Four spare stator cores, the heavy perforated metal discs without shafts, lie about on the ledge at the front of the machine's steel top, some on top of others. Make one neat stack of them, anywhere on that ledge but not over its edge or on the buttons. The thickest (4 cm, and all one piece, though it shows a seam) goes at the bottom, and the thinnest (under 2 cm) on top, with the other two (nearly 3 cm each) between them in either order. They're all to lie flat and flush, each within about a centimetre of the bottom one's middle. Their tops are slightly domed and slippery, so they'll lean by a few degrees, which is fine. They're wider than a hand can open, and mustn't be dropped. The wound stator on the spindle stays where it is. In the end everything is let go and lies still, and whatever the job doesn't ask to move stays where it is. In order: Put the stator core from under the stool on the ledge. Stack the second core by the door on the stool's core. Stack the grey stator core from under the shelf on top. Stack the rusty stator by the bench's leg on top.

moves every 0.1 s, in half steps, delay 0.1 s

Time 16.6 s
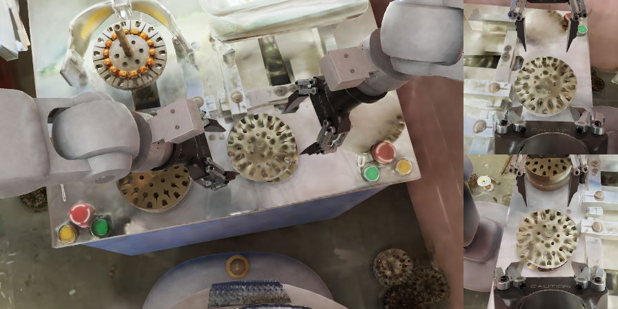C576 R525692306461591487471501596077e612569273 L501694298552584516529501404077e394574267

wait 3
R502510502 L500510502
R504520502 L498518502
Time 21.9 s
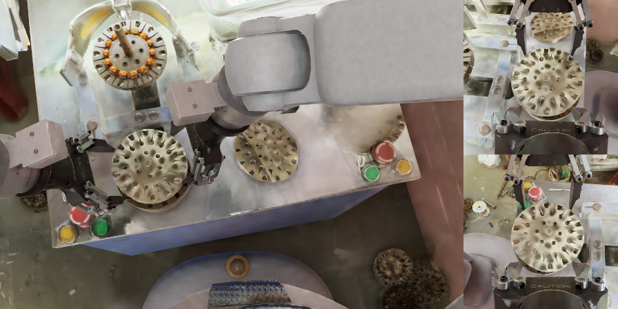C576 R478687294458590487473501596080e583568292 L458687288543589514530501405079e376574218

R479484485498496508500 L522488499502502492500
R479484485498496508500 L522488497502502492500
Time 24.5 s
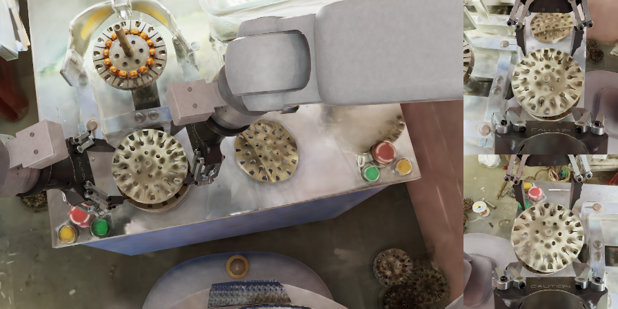C576 R478687294458590487473501596080e583568292 L458687288543589515530501405079e376574218

R479486485498498506500 L522488499502502494500
R479484487498496506500 L522488499502502492500
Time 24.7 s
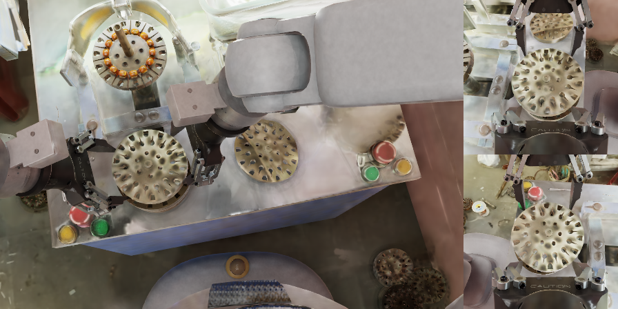C576 R478687294458590487473501596080e583568292 L458687288542589514530501405079e376574218

R479484487498496506500 L520490499502502492500
R479484487500496508500 L520490499502502494500
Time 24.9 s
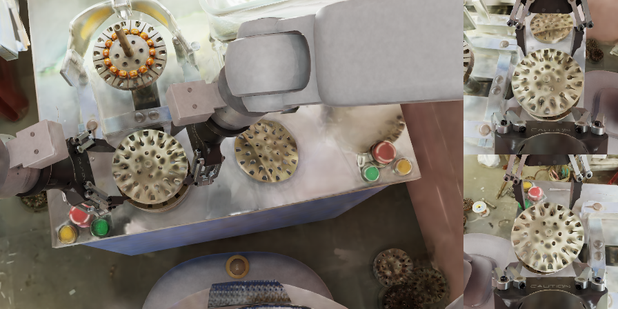C576 R478687294458590487473501596080e583568292 L458687288543589515530501405080e376574218

R479484487500496508500 L520490499502502494500
R479484487500496506500 L520490499500502494500
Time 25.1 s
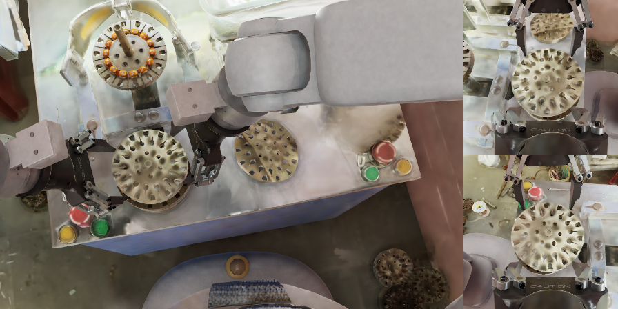C576 R478687294458590487473501596080e583568292 L458687288543589515530502405079e376574218

R479486487498496506500 L520490499500502494500
R479490485498496506500 L520492497502502494500
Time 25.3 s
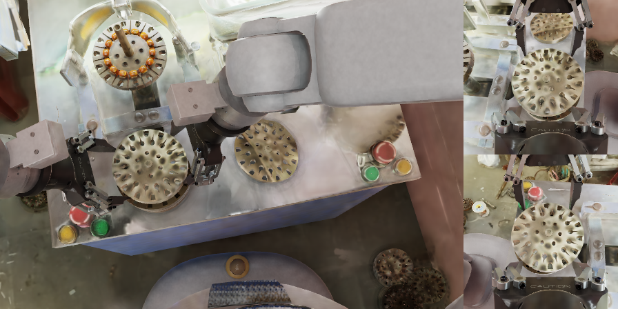C576 R478687294458590487473501596080e583568292 L458687288543589514530501405080e376574218

R477492485500496506500 L520496497502502494500
R477496485500496506500 L518500497502502494500e510484509
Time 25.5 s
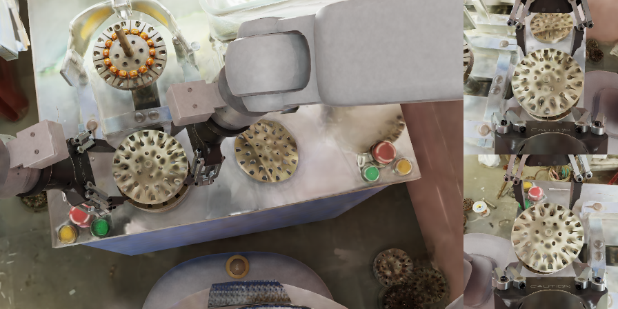C576 R478688294458590487473501596080e583568292 L458687288542589515530502405080e376574219

R479494483498496508500 L520498497500504492500e511478511
R479494483498496508500 L520496495500504492500
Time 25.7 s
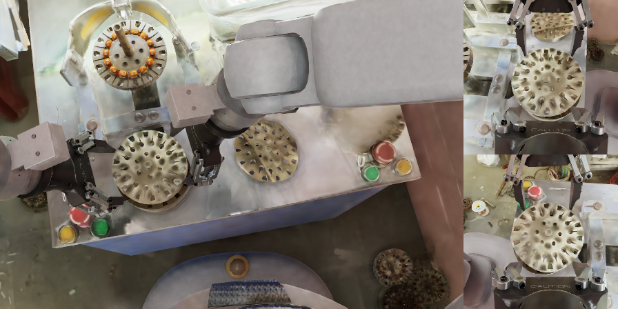C576 R477688294458590487473501596080e583569292 L458688287543589515530501405080e377572220

R479496483500496506500e486492501 L520498497502502494500
R479496483500496506500e484492501 L520500497502502494500
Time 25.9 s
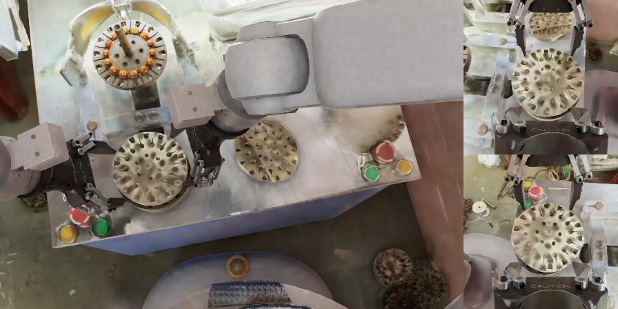C576 R477689294457590487473501596080e582569292 L458689287543589515530502404080e377572220

R479492483498496506500 L522496495500502492500e506492506
R479492485498496506500 L522496497500502492500e506490506
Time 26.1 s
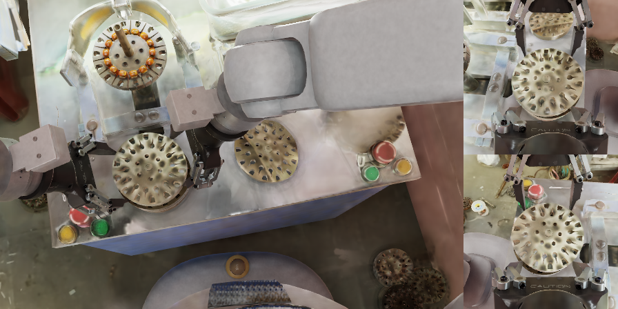C576 R477690293458590487473501596080e581568292 L458690287543589514530501404080e378571221

R479496485498496506500 L520498497502502494500
R479498485498496506500 L520500499502502494500
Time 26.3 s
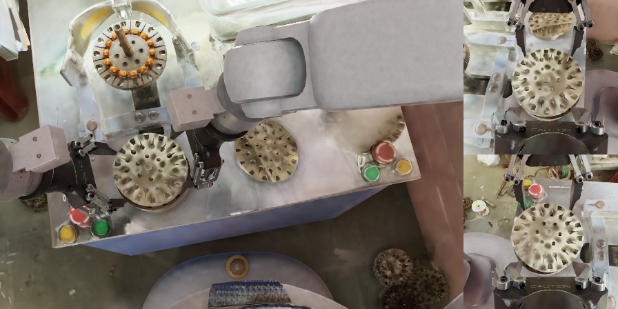C576 R477690293458590487473501596080e581568293 L458690287543589515530501404080e378570222

R500500500500500500500 L500500500500500500500
R500500500 L500500500
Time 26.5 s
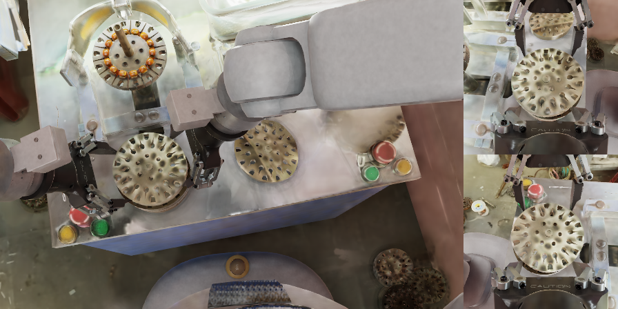C576 R477690293457589487472501596081e581568293 L457690287543589515529502404081e378570222

L508500500
L506500500
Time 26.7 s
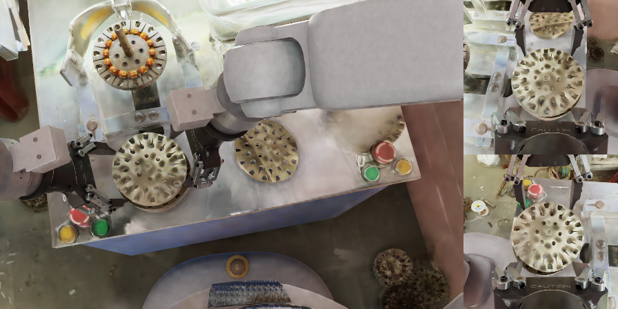C576 R477690294458590487473501596080e581568293 L458690287543589515529502404080e378570222

R496498496 L506498500
R496498496 L506498498
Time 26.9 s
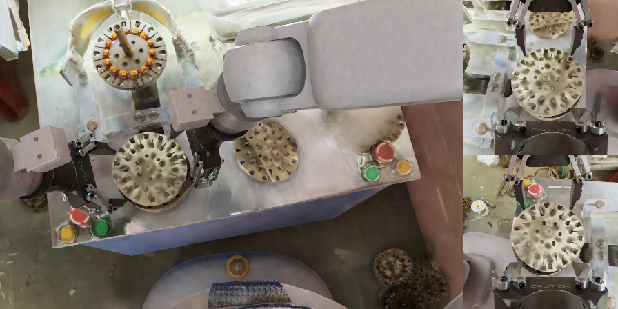C576 R477690294458590487473501596080e581568293 L458691287543589515529502404080e378570222

R500498498 L500498498
R506498500 L496498496
R510488501 L492488496
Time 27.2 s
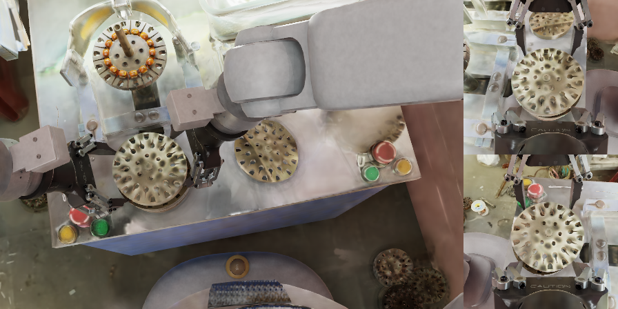C576 R477690294457590487472501596079e581568292 L458690287543589515529502404078e378570221

R514478501 L488480493
R510466503 L492468496
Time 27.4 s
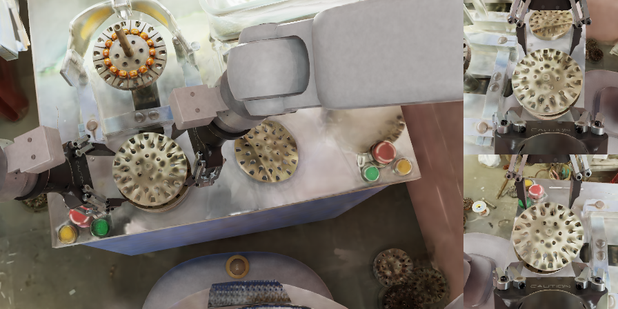C576 R478688294457589487472501596077e582567291 L456688287543589515529502404077e379569219

R506460502 L500460498500500500514
R532470508 L534470506
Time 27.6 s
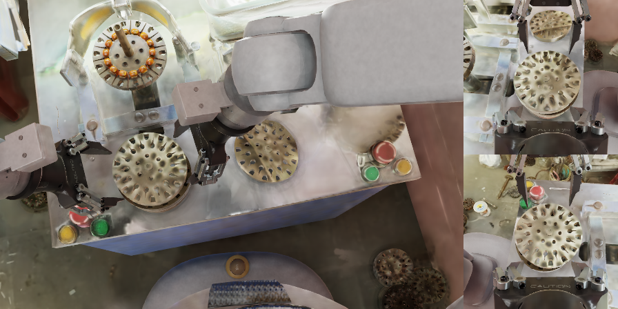C576 R479684294457589487472501596077e585565289 L456684287544589515529502404080e380567217

R563482516e546480463 L563486514500500500496
R605496524500500498500e575490450 L605492522500502498489e518486603
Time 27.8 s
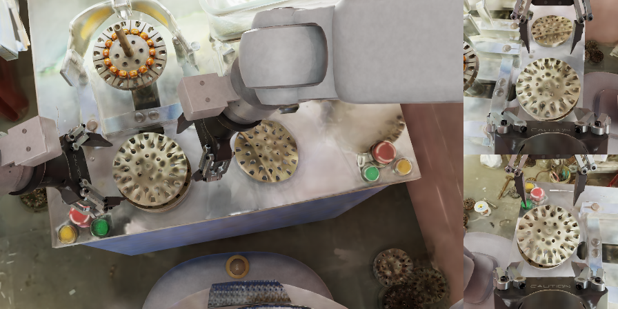C576 R485682295457589487472501596077e589563285 L462682289543589515530502405087e381566222

R631500530 L631496530500502498490e548468641
R644516532500502496500 L642514530
